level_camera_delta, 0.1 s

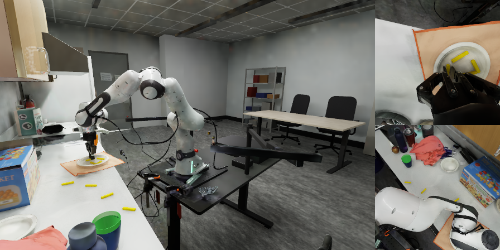R -606 450 1137, 0 100 0, 69 0 -72, 21. Camera 612, 0 21 98, 100 0 0

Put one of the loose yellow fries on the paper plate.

R502478497
